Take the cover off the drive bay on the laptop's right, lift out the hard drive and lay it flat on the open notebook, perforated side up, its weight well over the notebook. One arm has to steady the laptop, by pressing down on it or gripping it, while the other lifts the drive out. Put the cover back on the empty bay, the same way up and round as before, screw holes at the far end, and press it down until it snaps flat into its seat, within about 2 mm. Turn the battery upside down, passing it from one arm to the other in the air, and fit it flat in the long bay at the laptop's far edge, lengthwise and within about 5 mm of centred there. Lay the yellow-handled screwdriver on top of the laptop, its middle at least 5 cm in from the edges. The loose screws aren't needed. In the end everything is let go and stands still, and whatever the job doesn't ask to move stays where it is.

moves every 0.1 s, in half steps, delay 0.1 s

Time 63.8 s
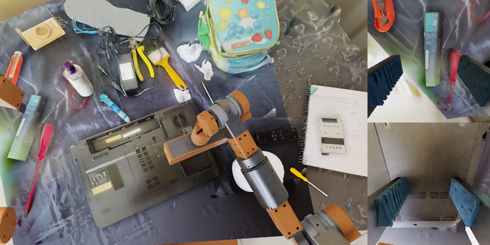C573 R521688285500600500592500539051e573636232 L398670311500600500598500481066e411625240

R500494500500500500524 L502506500
R500488500500500500524 L504512500
R500476500500500500515 L508526500
R500464500 L512538501
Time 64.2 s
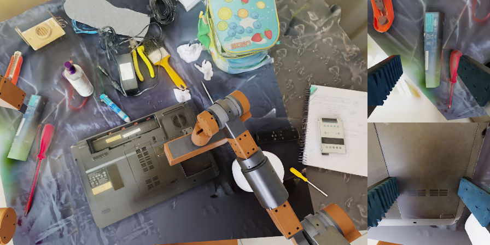C573 R522686285501600499592499539075e573636233 L398673312500600501598500481066e412626239

R498460502 L512548499
R498462502 L510552501
R500472502 L506548498
R500482502 L504542498
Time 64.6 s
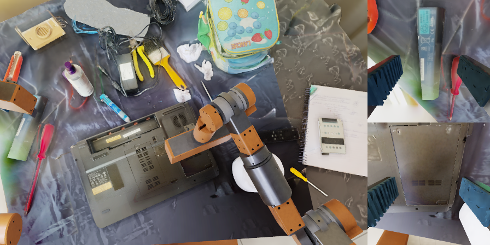C573 R522678285501600500592499539075e573634235 L400683312500600501598500480066e413629237

R498492500 L502530498
L500518498
L500508500
hold
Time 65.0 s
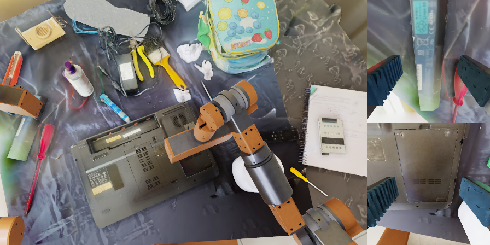C573 R521677285501600500592499539075e572633235 L400687312500600501598500481066e413630236

hold
hold
L500506500
L502510498500502502500
L502518496
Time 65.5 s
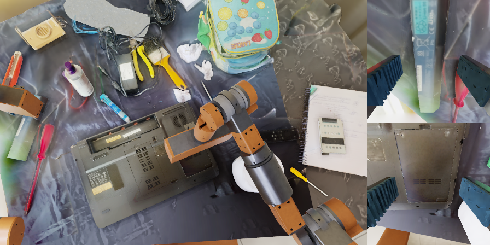C573 R521677285501600500592499539075e572633235 L400688312500600501598500480066e413630236

L502526498500504500500
L502528498
L500526498
L500520498
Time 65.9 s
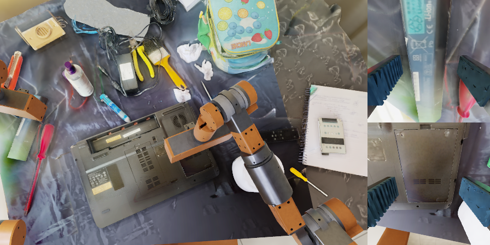C573 R521677285501600500592499539075e572633235 L401694311499600501598501479066e414632235

L500514500
L500508500
hold
L500500500500500500464
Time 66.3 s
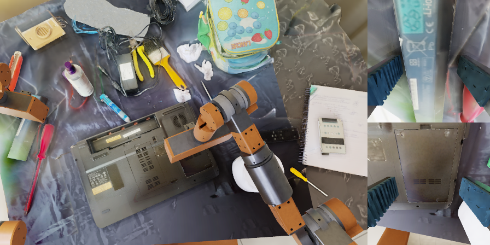C573 R521677285501600500592499539075e572633235 L401696311499600501598501479066e414632235

L500500500500500500464
L500500500500500500474
L500500500500500500486
L500500500500500500486
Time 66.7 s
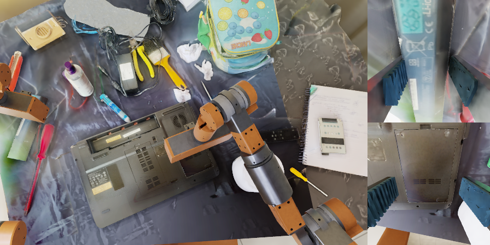C573 R521677285501600500592499539075e572633235 L401696311499600501598501479045e414632235

L500498500500500500486
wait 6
L500494500
L500488500
L500476500
L500464502
L500470502
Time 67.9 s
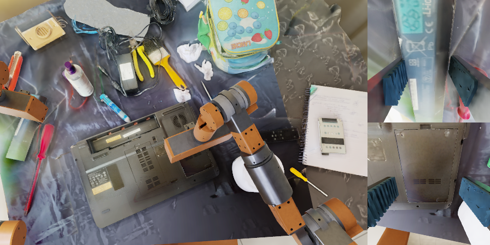C573 R521677285501600500592499539075e572633235 L401692311499600500598501478045e414632235

L500480502
L500492500
hold
hold
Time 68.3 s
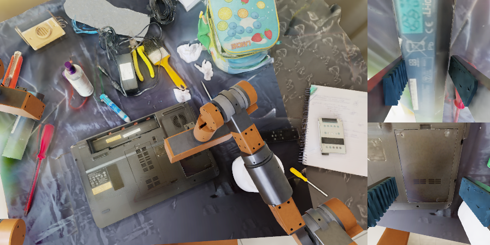C573 R521677285501600500592499539075e572633235 L401689311499600501598501478045e414631236

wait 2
R510496501 L502492500
R518490501 L504484498
R536476504 L512464497
R552466505 L518448495
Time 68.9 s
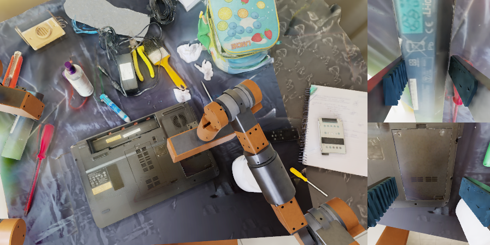C573 R525674285501600499592499538075e575633236 L402685310499600500598501478045e414631236

R542464508502498502500 L524432495
R526462509 L530420494
R512474507507494510500 L540418492
R500488504511488519500 L551422489
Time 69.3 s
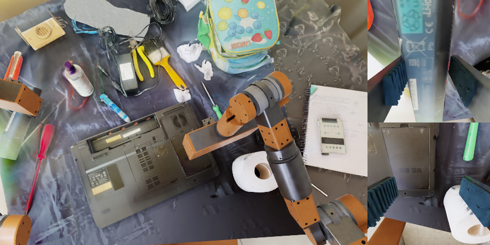C573 R531667286498600501592501540075e580634238 L408671309499600500598501478045e417629238

R498496502511488519500 L557444487500518500490
R498496502513486519500 L559462485500536500490
R496494502515484523500 L565474479500546500490
R494492502515484525500 L575482478500552498490
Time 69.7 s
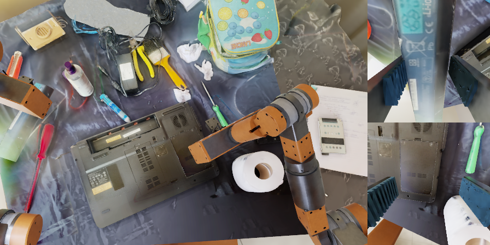C573 R530665287482598510586510550075e586640234 L420659305499600500592501461045e423628240

R490492501517482527500e526536461 L583488474500554498490
R486492501518480531500e528538455 L589490472500556500490
R478490501522474537500 L592492471500556500490
R474488503526470541500 L592492471500556500490
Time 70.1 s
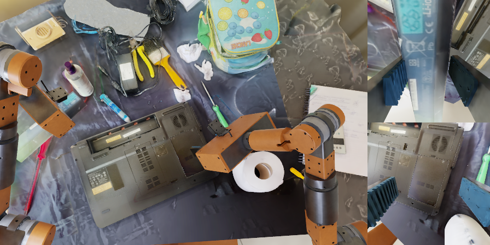C573 R526663288457588519573521565075e592647225 L438657299500600500568500426045e429630238

R470490500528470545500 L590492470500556500490
R464490502530468548500 L587490472500556500490
R464490500528468547500 L577492476500548500490
R464490500528468547500 L567494479500542498490
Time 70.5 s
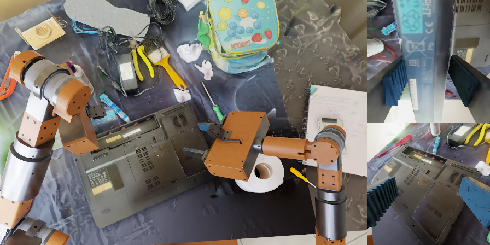C573 R517658289420556521540524588075e599655212 L459654292500600500527500404045e436630238

R462490502528468547500 L553494483500532500490
R460488502528468547500 L541494486500524500490
R462490502528470545500 L528498491500518500490e500496502
R464490502526470543500 L516498495500510500490
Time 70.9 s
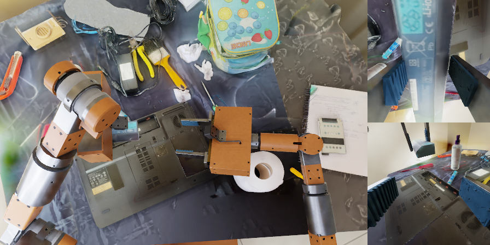C573 R508655289402519507509512599075e597656210 L469653289500600500506500400045e439630238

R464492502518476535500 L506498498
R466492504513484525500
R458492502507492512500
R448494501
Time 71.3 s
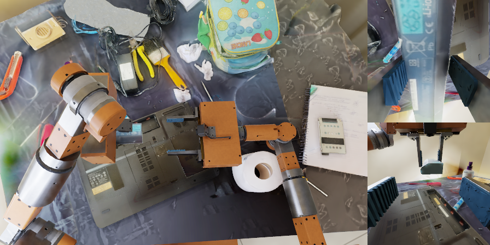C573 R500654290400500495495501600075e591652217 L470653288500600500505500400045e439629238

R458496498
R472498497
R486498499
R498500500
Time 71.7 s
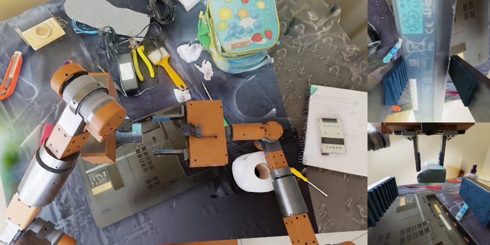C573 R494653289400499495495501600075e587651218 L470653288500600500505500400045e439629238

hold
hold
R494500502
R488500501
R474500499
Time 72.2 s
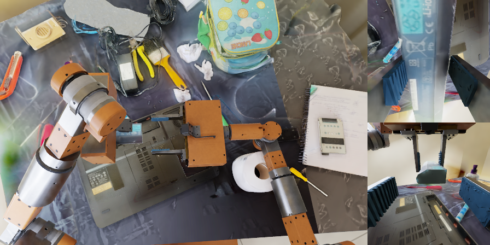C573 R493653289400499495495501600075e586650218 L470653288500600500505500400045e439629238

R462498498500502498500
R458498498
R456498496
R458498496
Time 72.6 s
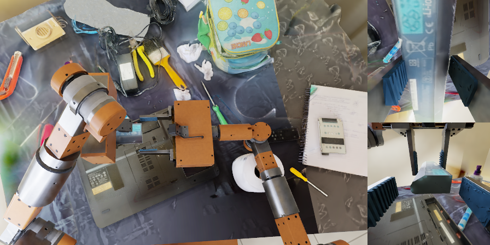C573 R485653289400500496496501600075e582649218 L470653288500600500505500400045e439629238

R460500496
R470500498500500500460
R480498499500500500460
R492498500502500500460
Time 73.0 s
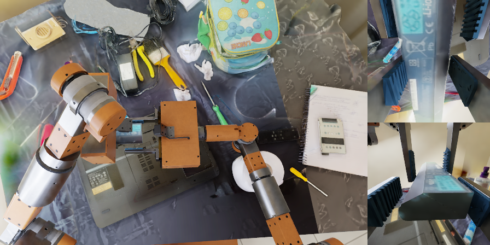C573 R478653289400500496496502600058e577647218 L470653288500600500505500400045e439629238

R498500500502500500473
R500500500500500500481
R500500498500500500481
R500500500500500500481
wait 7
L500500500500500500536
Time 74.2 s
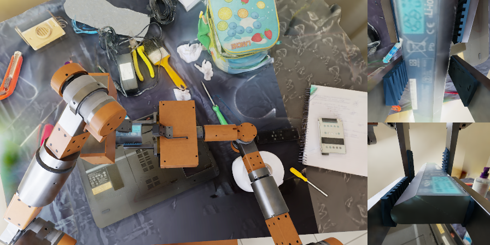C573 R477653289400501496496501600045e577647218 L470653288500600500504500400045e439629238

L500500500500500500536
L500500500500504500527
L500500500500502500515
hold
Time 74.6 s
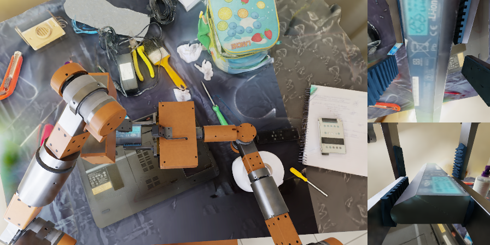C573 R477654288400501496496501600045e577647218 L470653288500600500505500400080e439629238

hold
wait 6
L490494499
L482486497
L476482497
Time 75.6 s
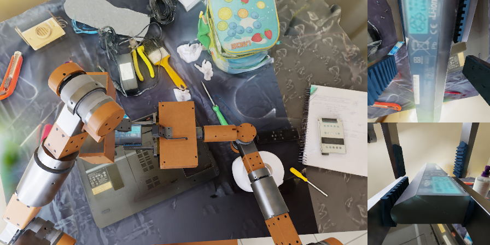C573 R477654288400501496496501600045e577647218 L468652288500600500505500400080e438629239

L472478499
R500500500492500500490 L474480499
R500500500484500499490 L478484499
R500500500468500500490 L488492499
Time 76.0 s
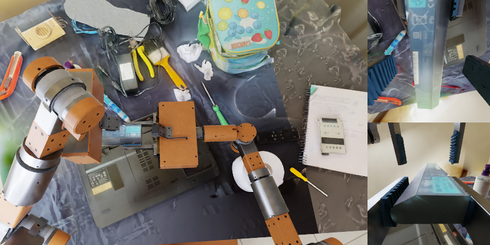C573 R477654288400501496496507600045e577647218 L463648288500600500505500400080e436628239

R500500500452500500490
R500500500434500497490
R500500500420498496490
R500500500414498496490
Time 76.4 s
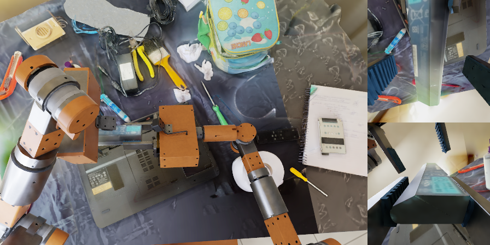C573 R477654288400501495496555584045e576647218 L462647288500600500505500400080e436628240

R498500500408500495490
R498500500410500495490
R500500500416500496490
R500498500432500497490
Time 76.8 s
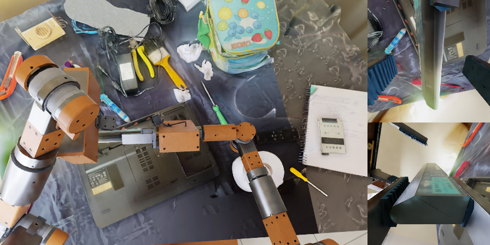C573 R477654288400501495499596528045e575646218 L462647288500600500505500400080e436628240

R500498498448500497490
R500500500466500498490
R500500500480500499490
R500500500482500499490
